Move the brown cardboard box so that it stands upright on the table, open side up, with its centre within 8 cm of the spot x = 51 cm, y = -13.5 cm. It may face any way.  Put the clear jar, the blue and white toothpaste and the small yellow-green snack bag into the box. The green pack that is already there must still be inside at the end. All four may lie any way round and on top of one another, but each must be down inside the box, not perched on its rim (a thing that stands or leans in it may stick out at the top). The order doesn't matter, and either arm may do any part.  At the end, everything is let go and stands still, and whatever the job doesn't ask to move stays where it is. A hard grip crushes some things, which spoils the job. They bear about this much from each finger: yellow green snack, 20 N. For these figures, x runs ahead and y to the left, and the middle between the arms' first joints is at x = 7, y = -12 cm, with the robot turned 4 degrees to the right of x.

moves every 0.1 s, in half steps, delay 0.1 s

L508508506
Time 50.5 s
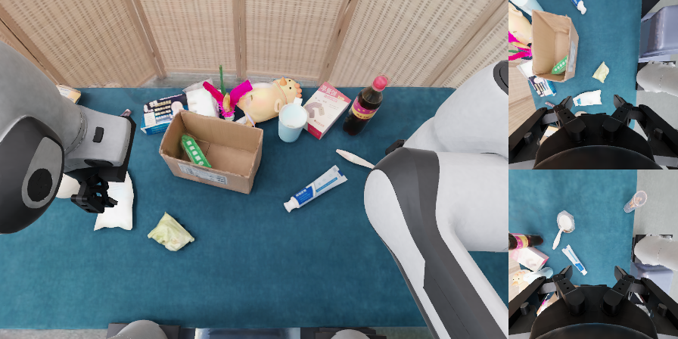C569 R561636288501600497496497400085e556548173 L436633295501600502495502400085e431549176

L516516512500504500500
L534532524500506500461
L542540532498508500461
L546542535498508500464
L544540535500506500473
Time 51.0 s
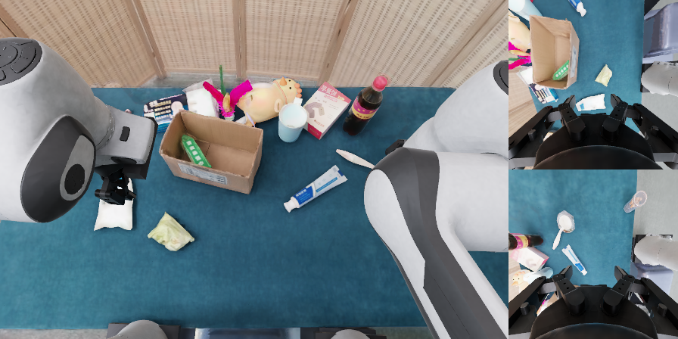C569 R561636288501600497496497400085e556548173 L444641301501600501489501401064e431546185

L544538535500506500482
L544540533498508500491
L544540535498508500500
L542540536500506500500
L542542534500506500500
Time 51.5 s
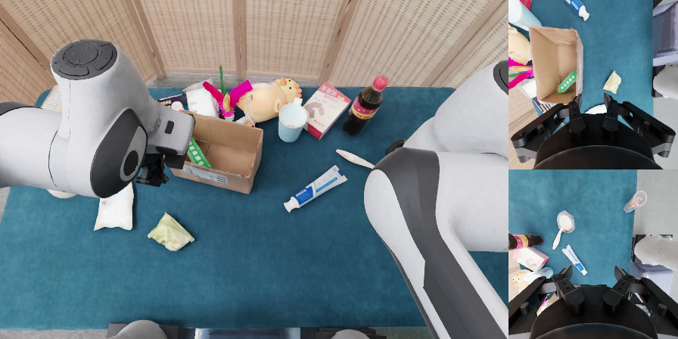C569 R561636288501600497496497400085e556548173 L455651309501600501482501402046e433542200

L538538532500506500500
L526524524500504500500
L518518518500504502500
L516518514
L520522516500504500500
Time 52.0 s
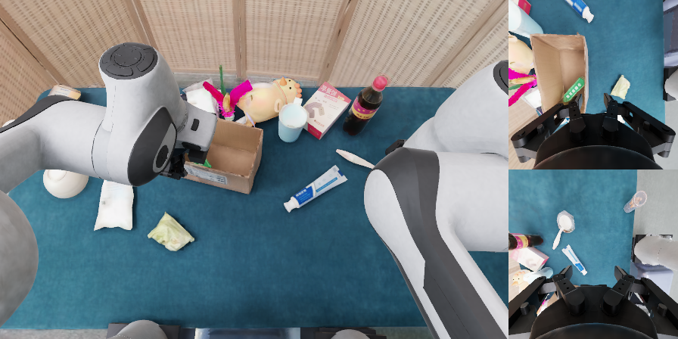C569 R561636288501600497496497400085e556548173 L462658315500600500478500403046e435541211

L516518514
L510510512500502500500
L508506506
L508508506
L508510508500502500500
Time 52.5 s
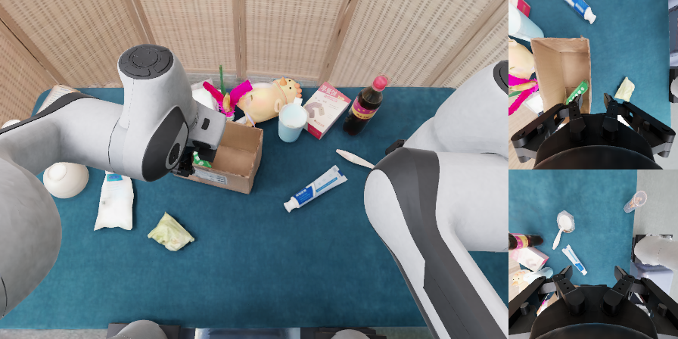C569 R561636288501600497496497400085e556548173 L465662317500600500476500403046e436541217

L510510510
L512510510
L508506506500502502500
L504504502
hold
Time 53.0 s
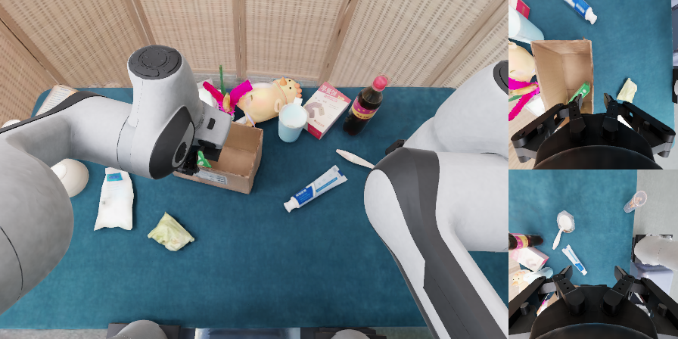C569 R561636288501600497496497400085e556548173 L467663318500600500474500403046e437541220

hold
hold
L496512504
L494522506
L494544506
L496550502
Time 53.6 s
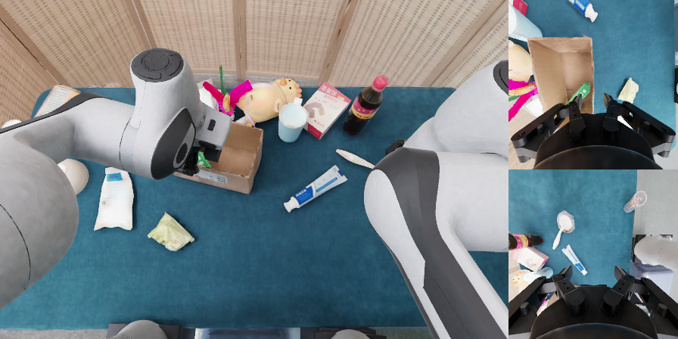C569 R561636288501600497496497400085e556548173 L466668319500600500474500403046e437542222

L498540502
L498528502
L498524502
L500528500
L500524500
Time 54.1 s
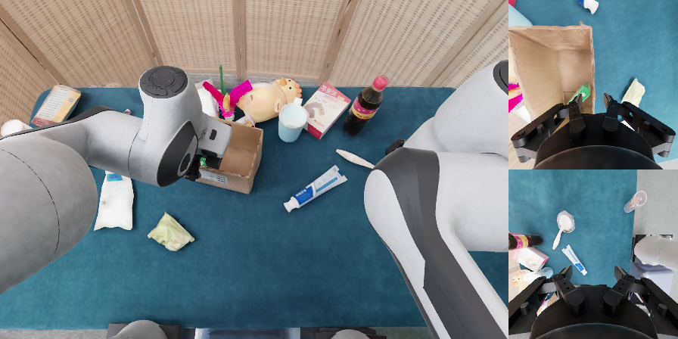C569 R561636288501600497496497400085e556548173 L466677319500600500474500403046e438543229

L498516502
L498508500
L498510500
L500514500
L500518502
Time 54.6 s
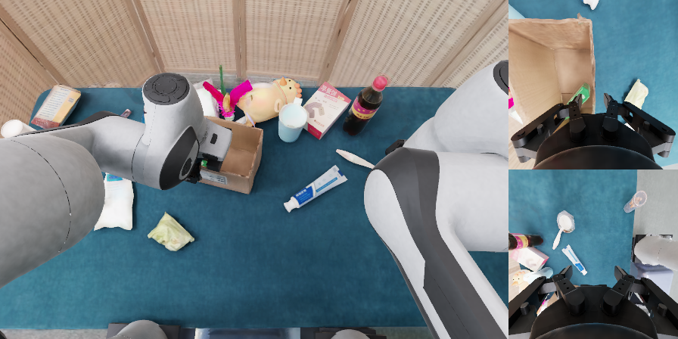C569 R561636288501600497496497400085e556548173 L466680319500600500474500403046e439543232

L500516502
L500506500498500500460
L498500500498500500460
L498498502500500500460
L500500502500500500466
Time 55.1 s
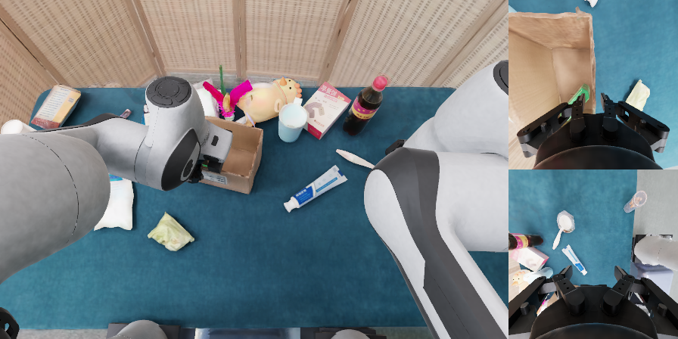C569 R561636288501600497496497400085e556548173 L466682319500600500474500403025e439544233

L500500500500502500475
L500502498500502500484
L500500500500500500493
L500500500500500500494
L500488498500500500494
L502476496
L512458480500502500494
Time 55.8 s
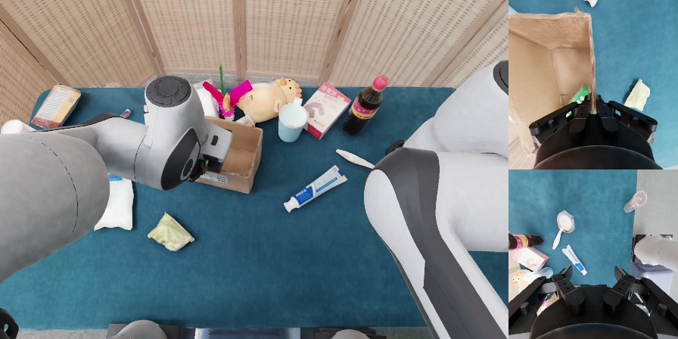C569 R561636288501600497496497400085e556548173 L466680319499600500474499404006e439543231

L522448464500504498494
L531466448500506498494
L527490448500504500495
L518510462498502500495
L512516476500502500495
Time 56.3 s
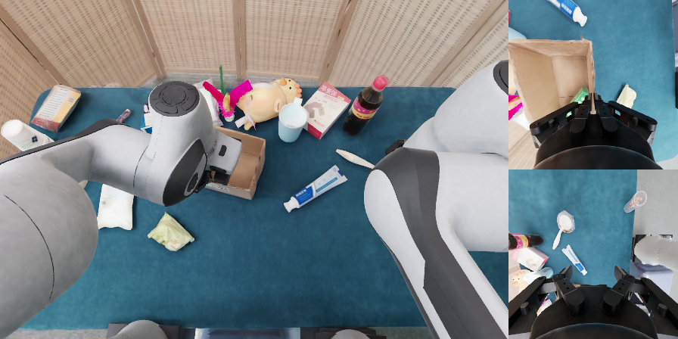C569 R561636288501600497496497400085e556548173 L472673309500600500470500404006e438541220

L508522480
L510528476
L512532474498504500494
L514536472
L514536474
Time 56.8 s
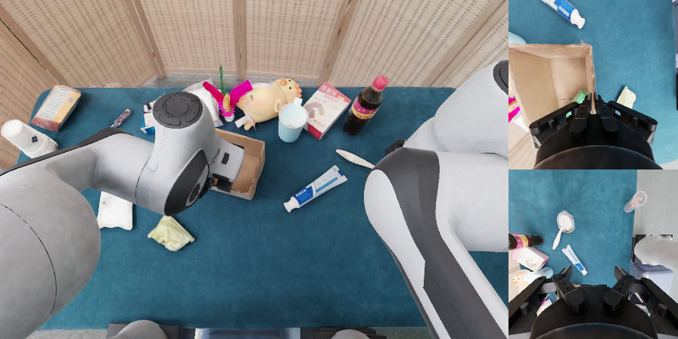C569 R561636288501600497496497400085e556548173 L472674307500600501470501405006e438541219

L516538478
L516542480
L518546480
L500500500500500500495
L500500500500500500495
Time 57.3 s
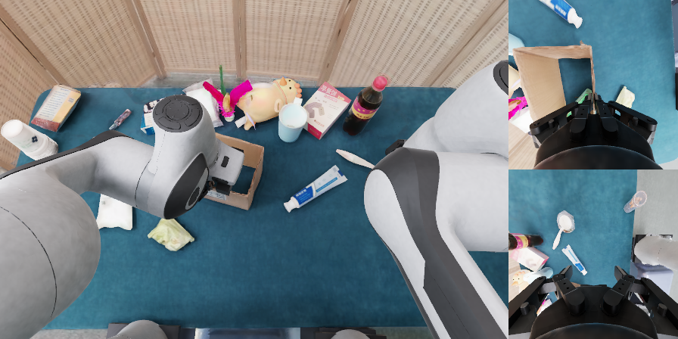C569 R561636288501600497496497400085e556548173 L472674307499600501470501405005e438541218

L502496498
L504498500
L502490504
L500494500
hold
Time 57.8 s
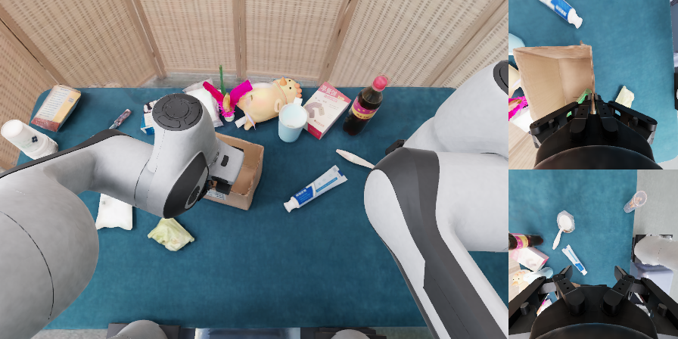C569 R561636288501600497496497400085e556548173 L472674307499600501469501405005e438541218

hold
hold
hold
hold
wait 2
L500500500500500500525
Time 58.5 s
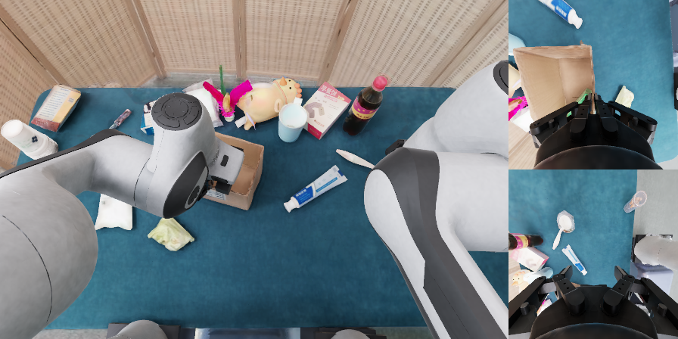C569 R561636288501600497496497400085e556548173 L472673307499600501469501405005e438541218

L500500500500500500525
L500500500500500500523
L500502500500500500515
L500502500500500500506
hold
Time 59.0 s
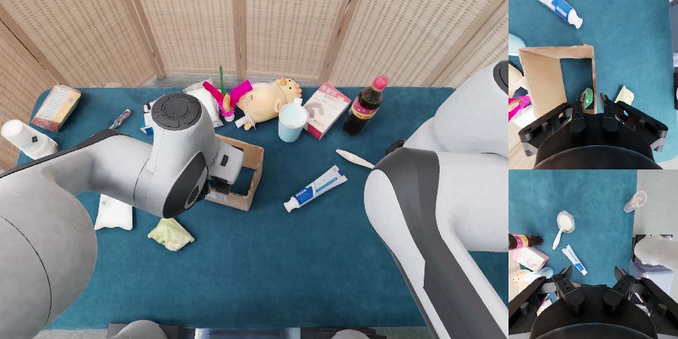C569 R561636288501600497496497400085e556548173 L472673307499600501469501405030e438541218

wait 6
L494504502
L486510506
L480518508
L482518508500498500500
L486514504
L488510504
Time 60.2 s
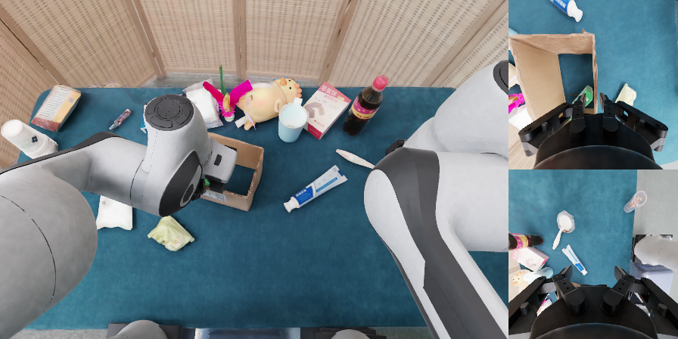C569 R561636288501600497496497400085e556548173 L468677308500600501470501404030e438541221

L488510504
L492508504
L496508502
L496510502498500500500
L494514502
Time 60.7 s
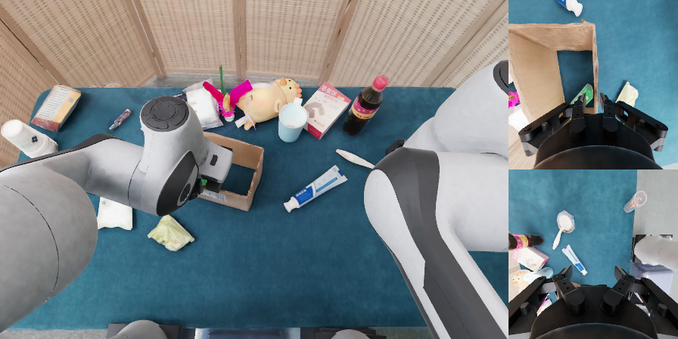C569 R561636288501600497496497400085e556548173 L466679309500600500470500404030e438542223

L496508502500500498470
L500500502502500500470
L502498498500500500473
L502498498500500500482
L502498498500500500491
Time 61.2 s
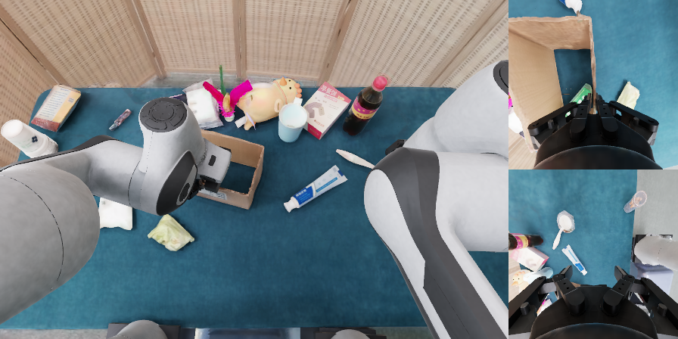C569 R561636288501600497496497400085e556548173 L466681309500600500470500404006e438542224

L500498500500500500494
L500498500500500500494
L500488498500500500494
L500478498
L510468494
L520466492500504500494
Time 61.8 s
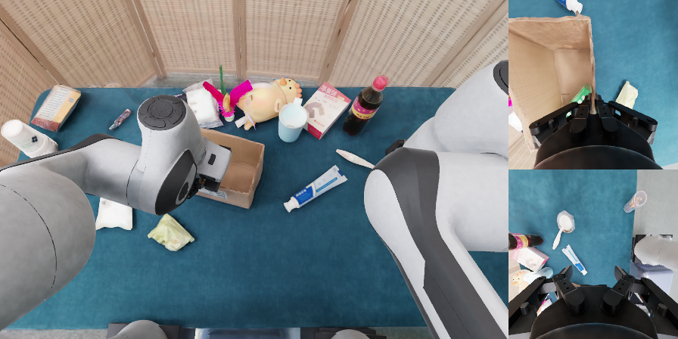C569 R561636288501600497496497400085e556548173 L466677309500600501470501404006e438542221

L526476490
L522486492
L516494492
L514494494500502500494
L510494496
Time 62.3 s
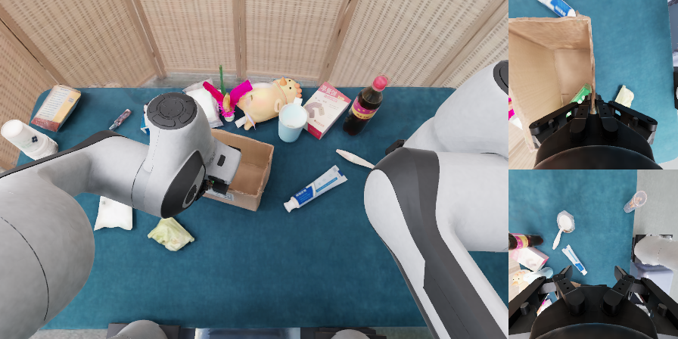C569 R561636288501600497496497400085e556548173 L472673306500600501468501405006e438541217

L510496496
L510498496
L514496494500502500494
L510496496
L504496498
